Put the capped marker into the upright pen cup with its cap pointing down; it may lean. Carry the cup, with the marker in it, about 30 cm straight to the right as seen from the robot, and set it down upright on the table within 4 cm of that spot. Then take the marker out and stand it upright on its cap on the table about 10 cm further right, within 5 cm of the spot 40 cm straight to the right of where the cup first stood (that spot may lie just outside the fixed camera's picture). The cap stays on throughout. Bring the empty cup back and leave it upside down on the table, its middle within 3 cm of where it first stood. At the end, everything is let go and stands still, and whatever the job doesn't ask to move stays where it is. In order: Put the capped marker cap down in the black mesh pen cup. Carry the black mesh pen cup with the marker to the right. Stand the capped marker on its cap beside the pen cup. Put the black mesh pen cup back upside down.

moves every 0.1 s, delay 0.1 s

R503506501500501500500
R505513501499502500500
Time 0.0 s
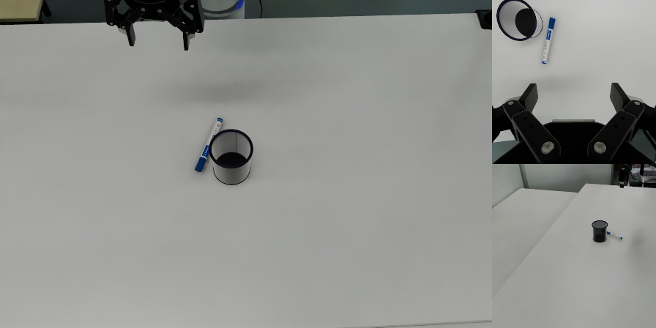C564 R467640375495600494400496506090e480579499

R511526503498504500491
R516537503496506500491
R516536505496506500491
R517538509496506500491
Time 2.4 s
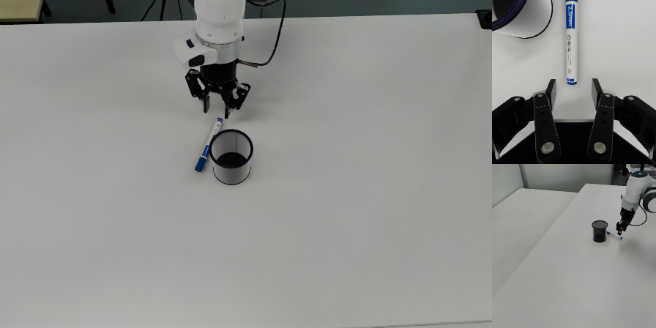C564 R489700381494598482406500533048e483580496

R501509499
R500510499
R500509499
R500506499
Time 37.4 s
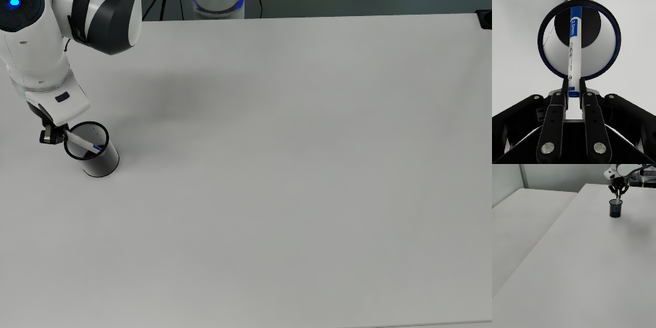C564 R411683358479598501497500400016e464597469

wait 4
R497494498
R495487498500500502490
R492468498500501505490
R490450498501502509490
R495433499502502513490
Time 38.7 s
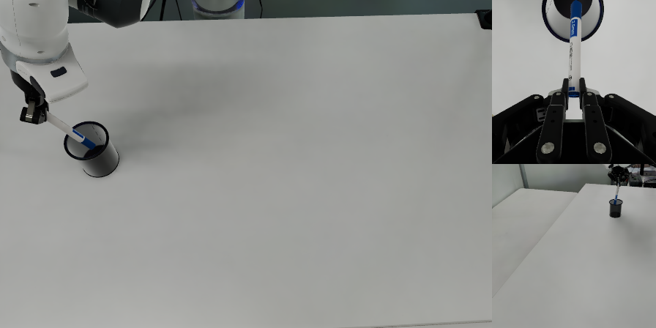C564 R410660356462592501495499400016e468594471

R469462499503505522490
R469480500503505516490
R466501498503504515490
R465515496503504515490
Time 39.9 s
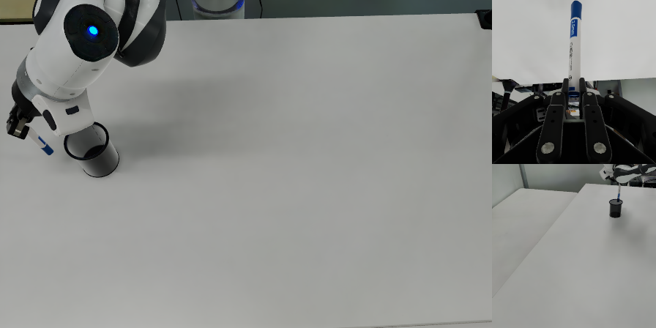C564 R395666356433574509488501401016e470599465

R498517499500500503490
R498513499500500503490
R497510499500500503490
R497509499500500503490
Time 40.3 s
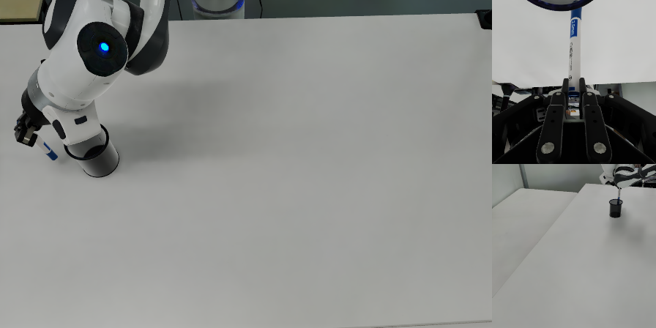C564 R395672356432573509488501401016e471600464

R498508498500500503490
R498508498500500503490
R498508498
R498506498
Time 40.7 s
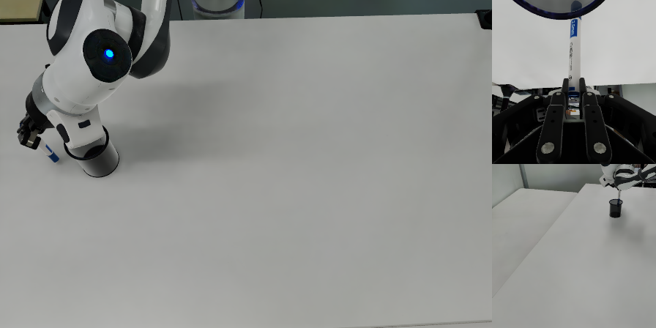C564 R395675356432572509488501401016e471600463

R497503498
R497501498
R497499498
R497499498
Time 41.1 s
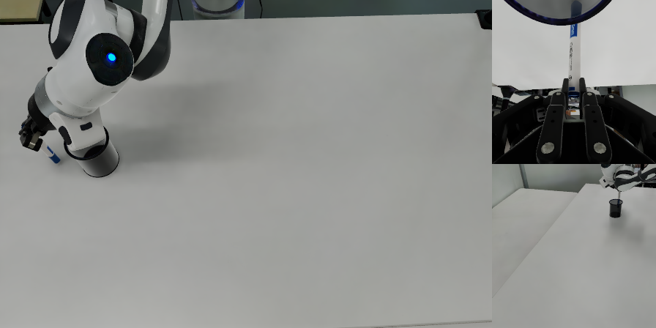C564 R395676356431572509488501401016e471600463

R498499498
R498500498
R499500498
hold
hold
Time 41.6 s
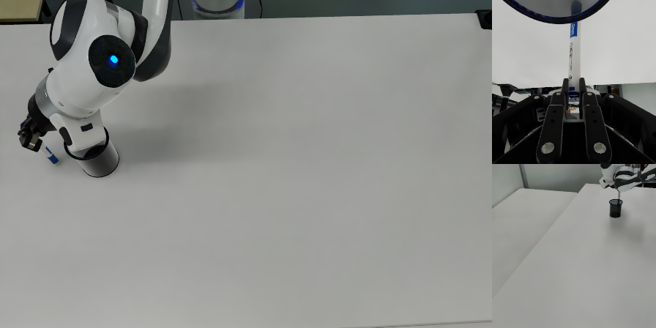C564 R395676356430571509488501401016e471601463

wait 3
R500502499
R500504499
R500506499
R500507499
R499507500
R499507500
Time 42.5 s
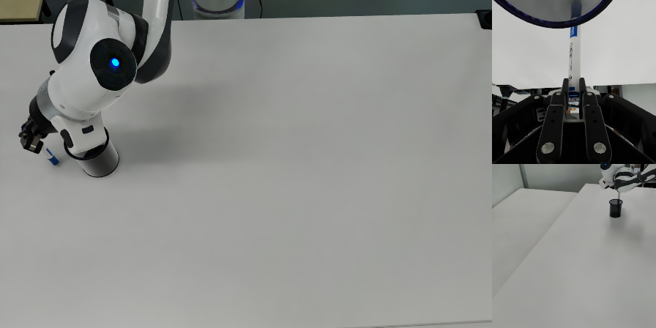C564 R395678355430571509488500401016e471601462

R499506500
R500507501
R500507501
R500508501
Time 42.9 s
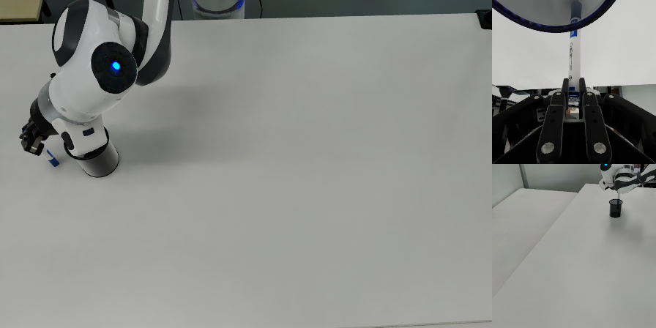C564 R395679355430571509488500401016e471602462

R500510501
R501512501
R501514502
R500500500
R500500500500500500490
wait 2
R500500500500500500532
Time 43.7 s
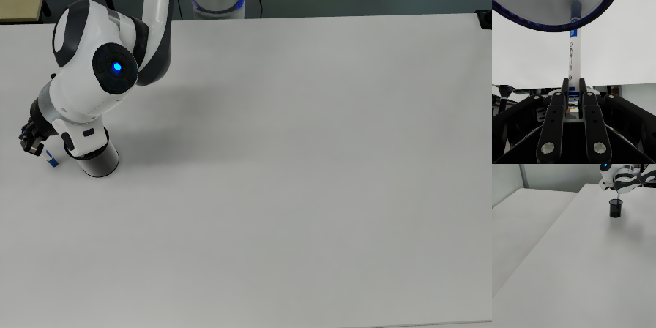C564 R394679355429570509488500401016e471602462

R500500500500500500532
R500500500500500500532
R500500500500500500522
R500501500500500500509
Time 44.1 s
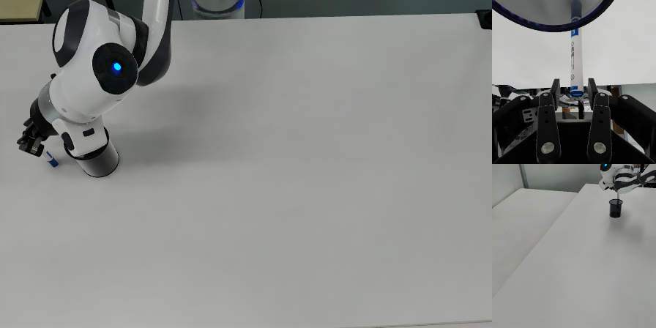C564 R394679355429570509488500401043e471602462

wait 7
R505495500
R510491499
R523486500500499504515
R534481501500498507515
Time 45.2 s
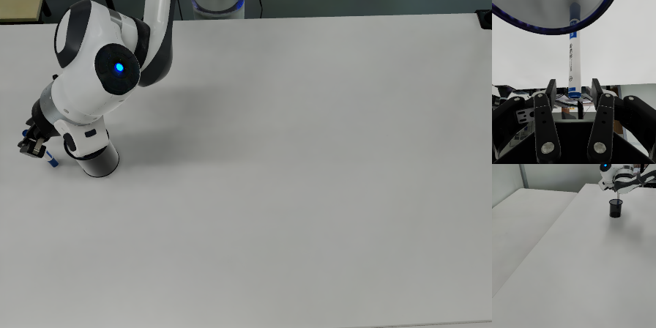C564 R396678354429570508489500401048e472602462

R543484506501497513522
R549490512502497518509
R537495516502498514507
R536499519502498516507
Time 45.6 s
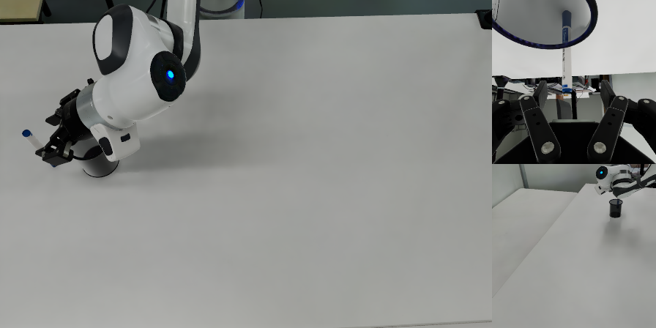C564 R408675351420560504494498400069e478601462

R534499520502497518507
R525498519502498515506
R531499519502498516514
R534498518501497518513
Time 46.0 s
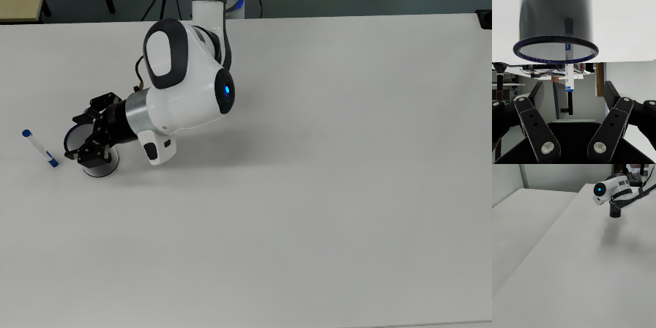C564 R418677352411546501498498400076e485600462

R526496516501498515514
R530502515501498516500
R531506514501498518500
R526519512501498516500
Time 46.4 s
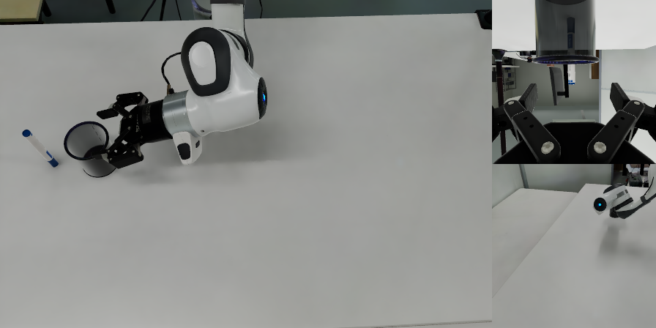C564 R427678353406534497502498400089e490600462

R521529511501499513500
R511528509501500510500
R499524507501501507500
R491518506500502505500
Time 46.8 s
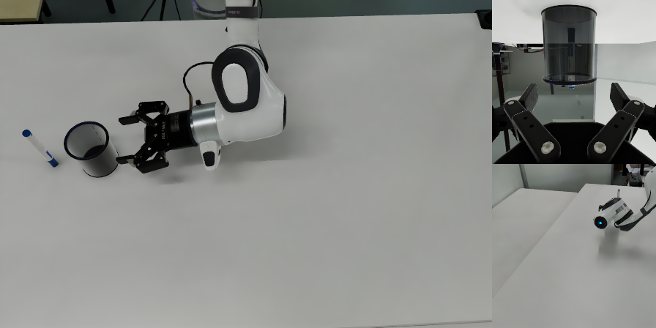C564 R436687355403522494506500400089e496605459

R488514505500502503500
R489511504
R491510502
R493508501
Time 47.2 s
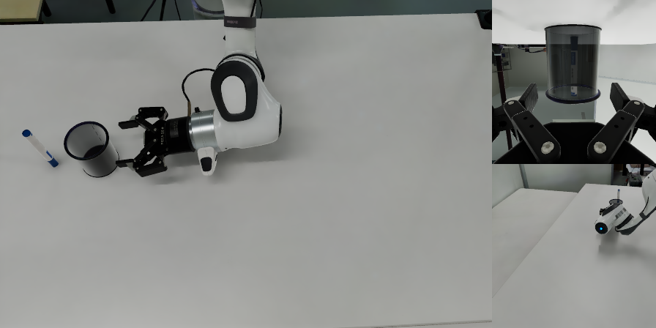C564 R434692356402519495506500400089e496608456

R493506500
R491505499
R489505498
R488506498
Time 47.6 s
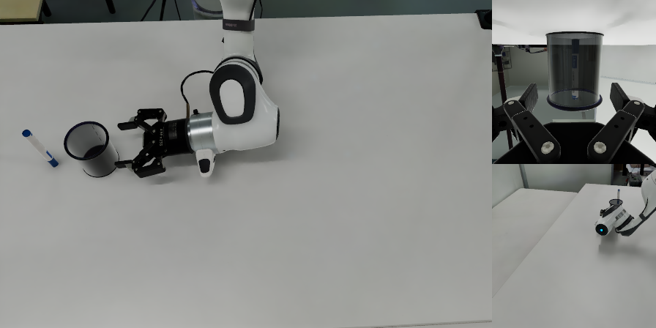C564 R433694356402518495505500400089e496610455

R489505498
R492504499
R495502499
R497501499
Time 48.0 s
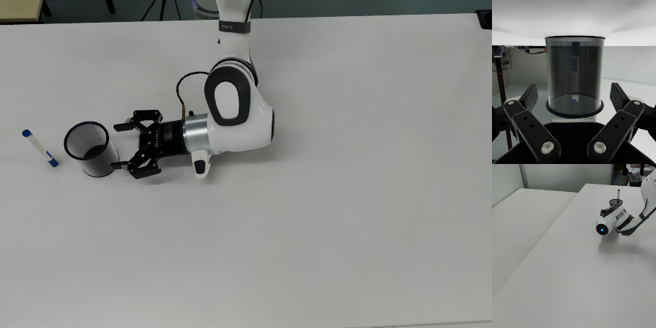C564 R430695356402518495505500400089e496610455

R497501498
R497501498
R498501499
R498501499
hold
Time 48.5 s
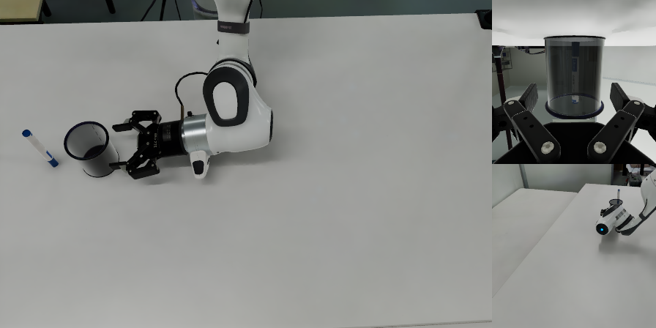C564 R429695356402518495505500400089e495610455

hold
hold
hold
hold
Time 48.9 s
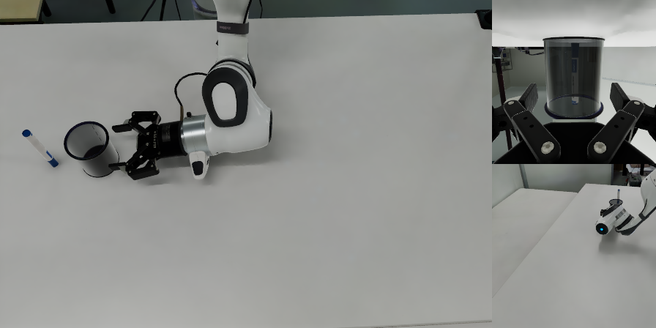C564 R429696356402518495505500400089e495610455

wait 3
R495500500
R491501499
R482502498
R475504496
R471506496
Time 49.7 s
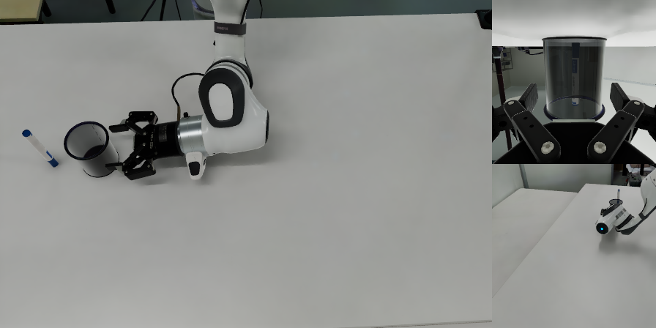C564 R427696356402518495505500400089e494611454

R469506497
R475505499
R481504501
R490502501
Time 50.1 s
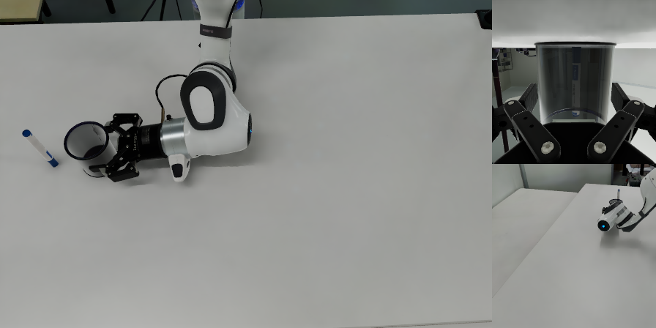C564 R418698356402518496504500400089e490611453

R496501500
hold
hold
R500500500500500500460
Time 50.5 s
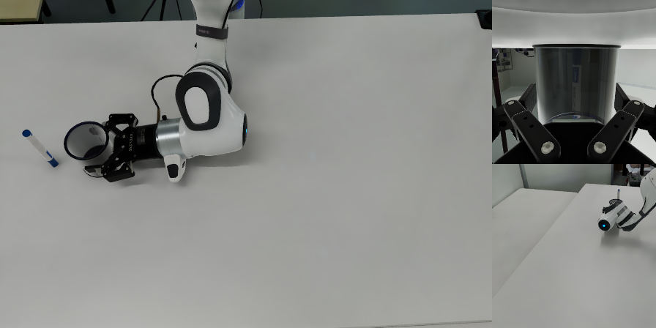C564 R416698356402518496504500400089e490612453

R500500500500500500460
R500499501500500500460
R500499501500500500460
R501499501500500500460
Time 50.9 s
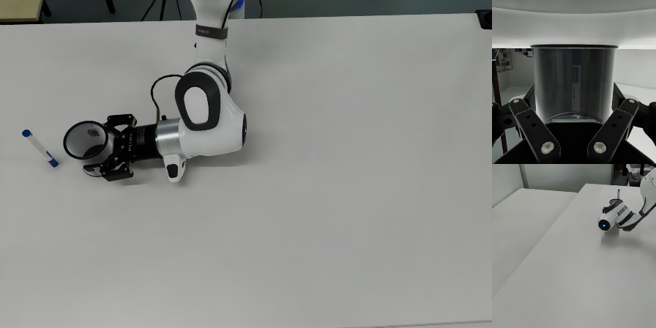C564 R416698356402519496505500400083e490612453

R501499502500500500460
R501500502
R501500502
R500500503
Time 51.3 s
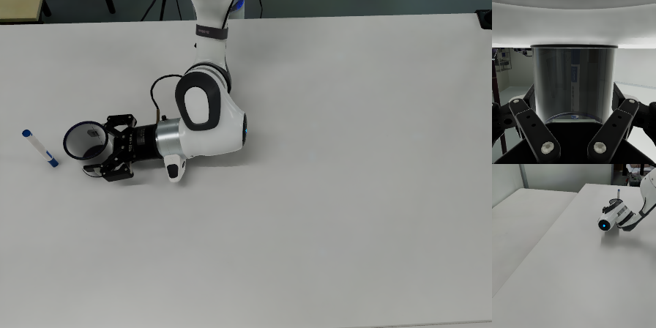C564 R416698355402518495505500400083e490612453

R500501503
R504492503497501499490
R508483502494502499490
R521470501487502499490
R533459501481502498490
R543464503479501498490
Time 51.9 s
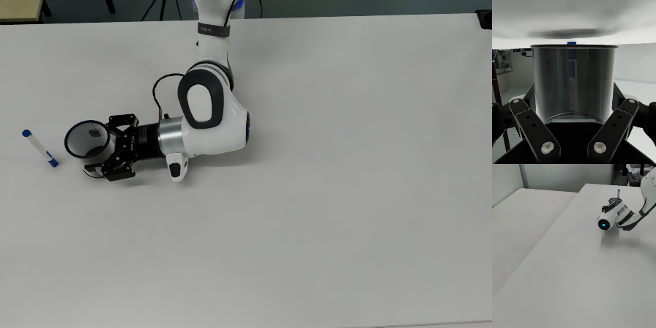C564 R419694354402518493505493400083e491610454

R549473506479501498490
R546484509481500498490
R546491509482500498490
R545494509482500498490
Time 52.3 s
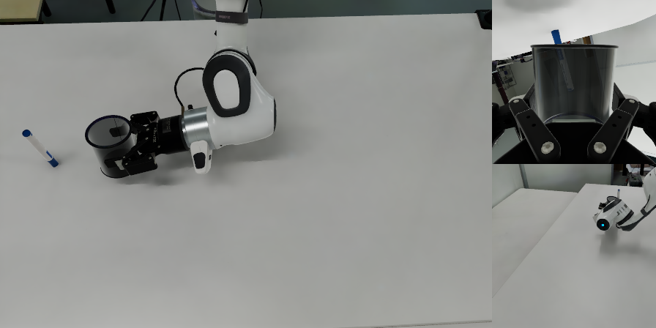C564 R433687351402518487507473404083e496606458

R543493508482499498490
R544492507482499498490
R545491506481499499490
R544490505481499499490
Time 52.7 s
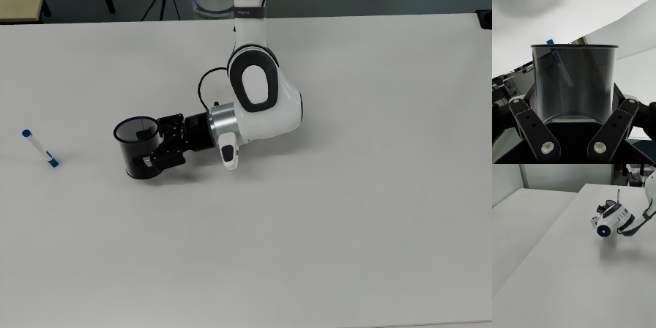C564 R447688351403517481509456411083e501605460

R545489504481498500490
R546489503481498500490
R543489502482498500490
R544490501481498500490
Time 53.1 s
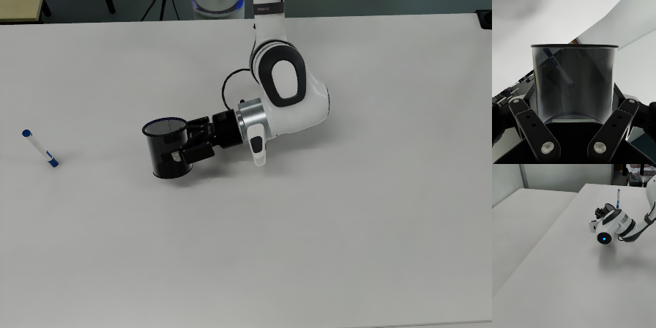C564 R461687351404516476510440421083e505605462

R544490499480498501490
R543490497481498501490
R545490495480497502490
R546491492480497502490
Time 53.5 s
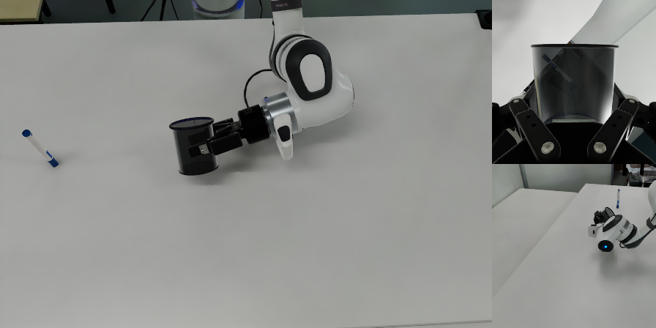C564 R474686351405513470511426433083e510606463

R543491492481498502490
R538492492483498502490
R533492492485499502490
R521493492467501494490
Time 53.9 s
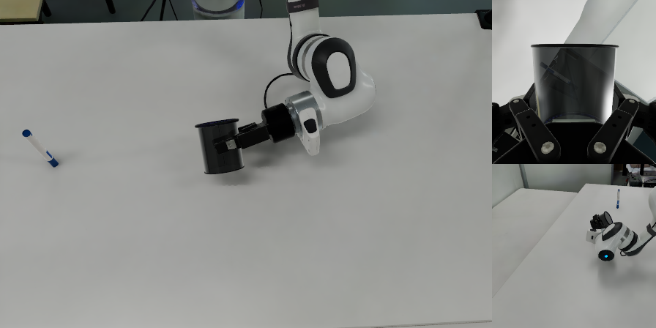C564 R487685350407509465512416447083e515608464

R511493493451503486490
R504493494457503488490
R501492495449504484490
R500492495443504482490
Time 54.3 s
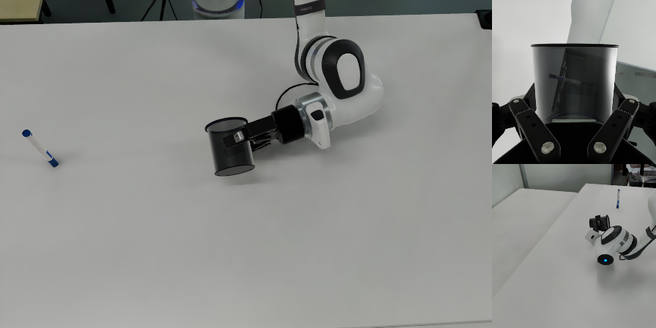C564 R491685350407507464499402482083e517610464

R501492496453503486490
R502493497448504484490
R502493497443504481490
R502493497453503485490
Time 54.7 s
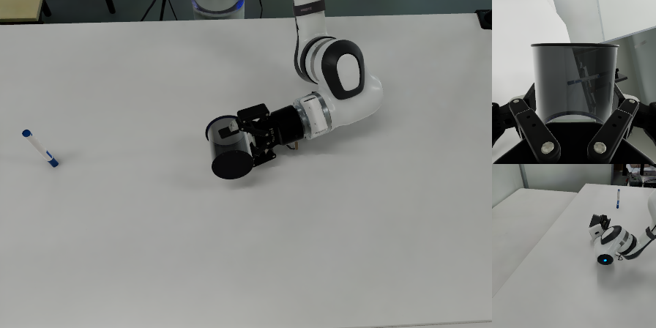C564 R491685349407507464483405526083e518610464

R502493498448504483490
R501494498444504481490
R501495498454504485490
R501495499449504483490
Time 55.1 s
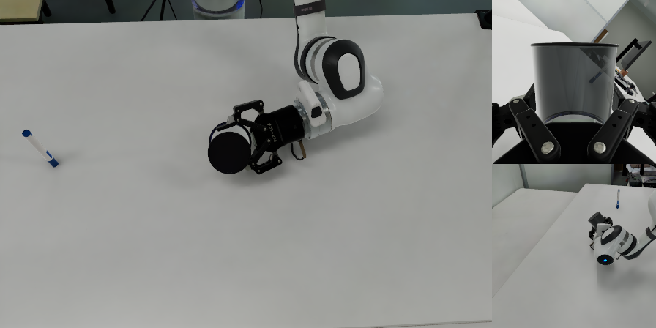C564 R491684348407506463467443575083e518610464

R501496499444505480490
R501496500455504484490
R501509500472504490490
R501519501487503496490
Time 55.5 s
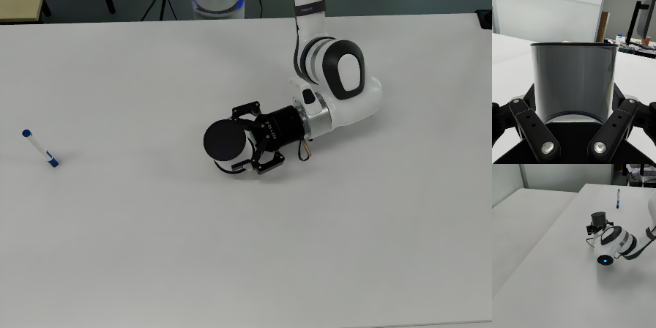C564 R491684348407505463462491592083e519611464

R501521501494503499490
R502522500497502500490
R502520499
R502518499
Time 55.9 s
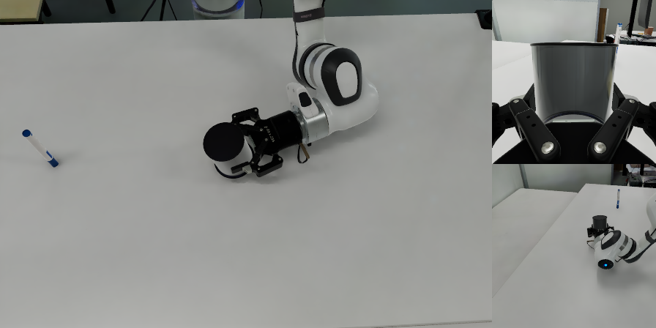C564 R491690349407504463463499593083e520614463

R502516498
R502514498
R502510498
R502510498
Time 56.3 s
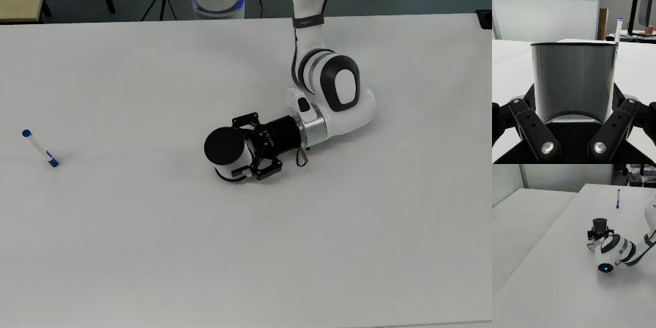C564 R491694349407503462462500593083e521616461

R502510499
R502511499
R501511499
R502509498
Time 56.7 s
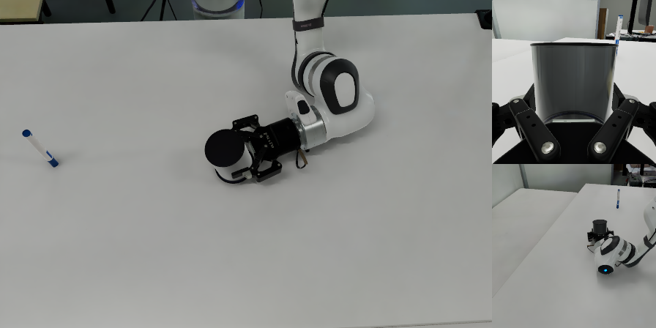C564 R491697349407503463463500593083e522618461

R502507498
R501507499
R501507499
R501507499
R501507500
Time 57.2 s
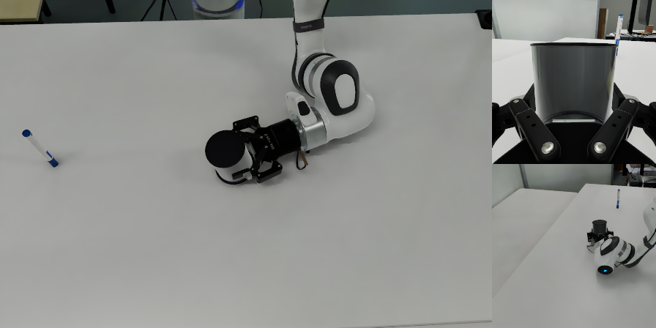C564 R491697348407503463463500593083e522618460

R500506500
R500506501
R500506501
R500506501
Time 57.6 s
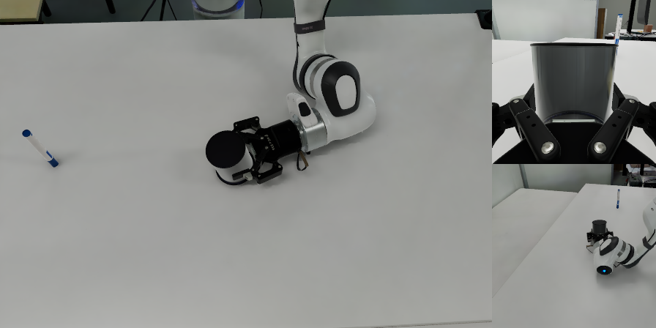C564 R491697348407503463463501593083e522619460

R500506501
R500506501502501499514
R500506501502501499507
R500506501502501499507
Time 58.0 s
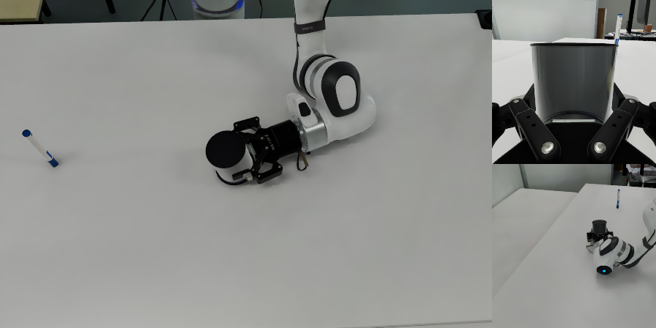C564 R491697348407503464464501593084e522619460

R500506501502501499505
R500502499
R500498498
R499496498
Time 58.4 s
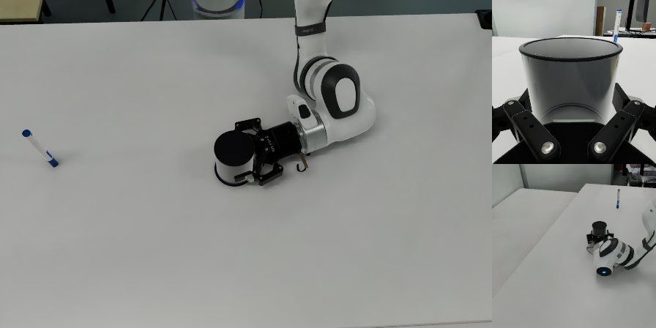C564 R491700349407504464464500593090e523620459

R499495499
R500496500
R500497501
R500498502
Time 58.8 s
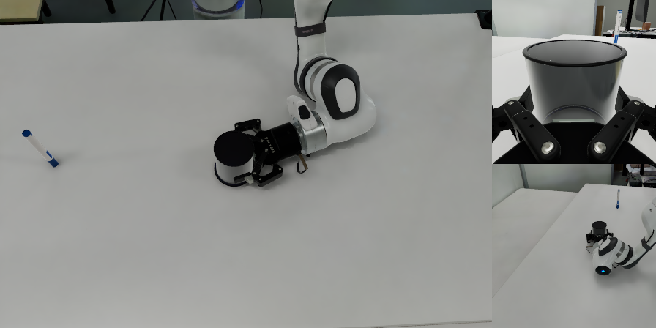C564 R491699348407504465465500594089e522621459

R503497503
R507496505
R515492508
R523489512
R531478516
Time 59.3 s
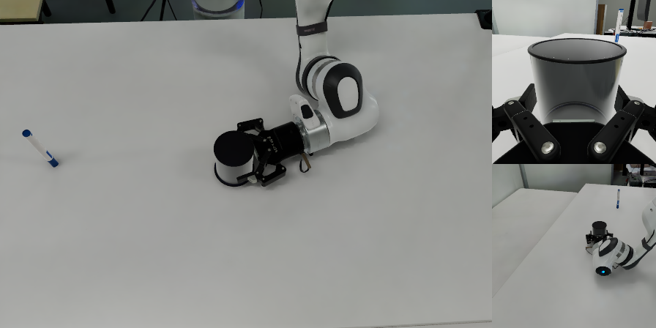C564 R494699348407505464464500593089e523620460

R537470519
R536462519
R531459518
R521464514
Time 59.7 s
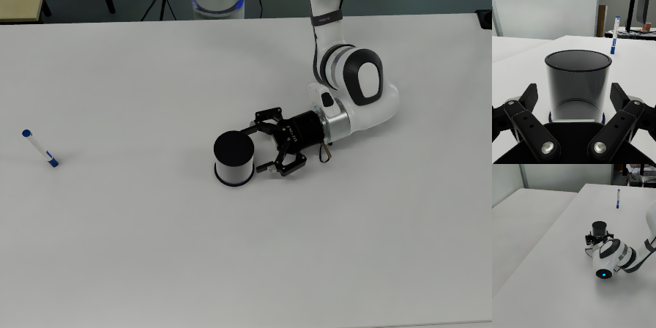C564 R504692351407505463463500593089e525617463

R513470511
R505481509
R501490507
R499495507
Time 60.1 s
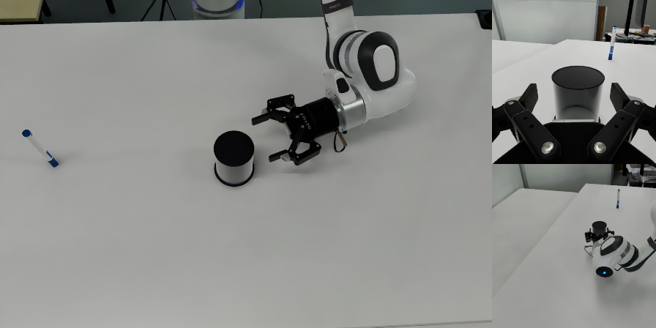C564 R509684353407506463463500593089e525614466

R499497507
R499497507
R499497507
R500498506
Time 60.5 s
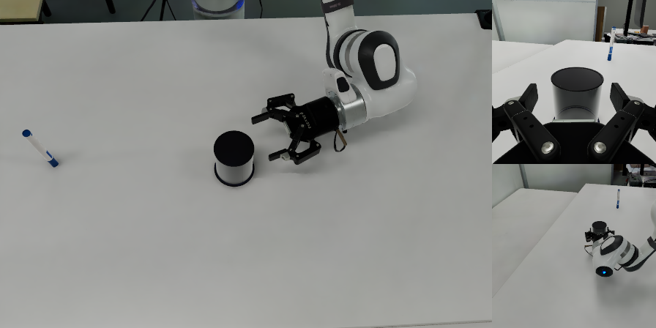C564 R509683353407506464464500593089e525614466

R500499504
R500499503
hold
hold
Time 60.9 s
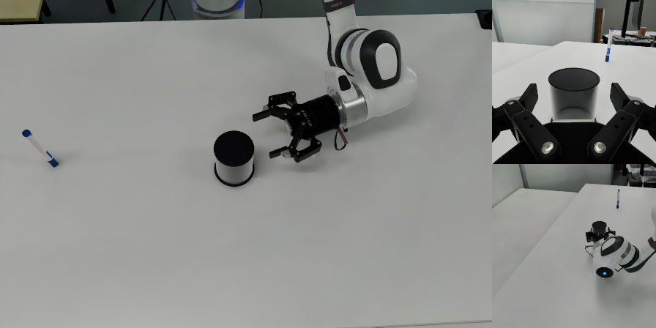C564 R509683355407505465465499594089e526614467

hold
hold
hold
hold
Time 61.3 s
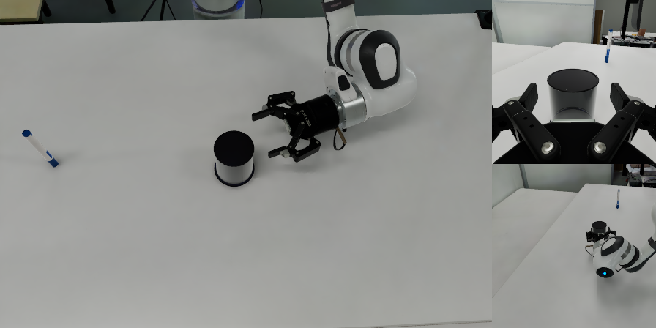C564 R509683355406504465465499594089e526614467

hold
hold
hold
hold
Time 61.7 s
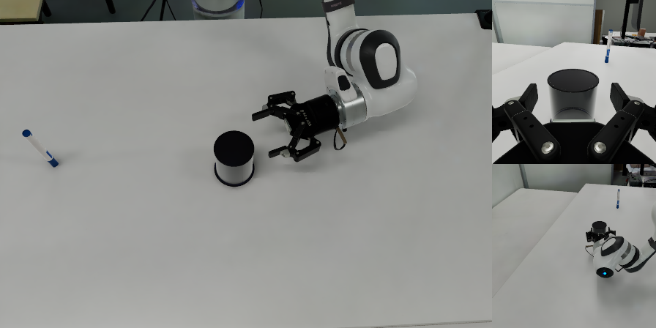C564 R509683355406504465465499594089e526614467

hold
hold
hold
hold
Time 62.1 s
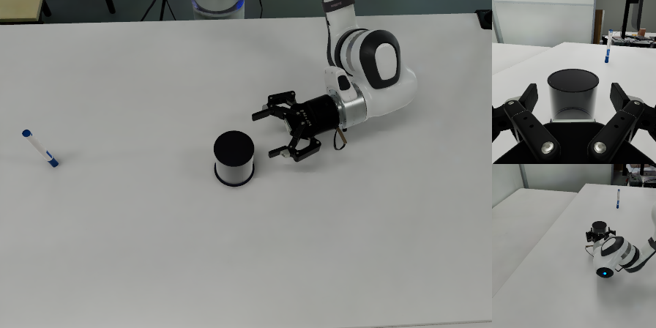C564 R509683355407504465465499594089e526614467

hold
hold
hold
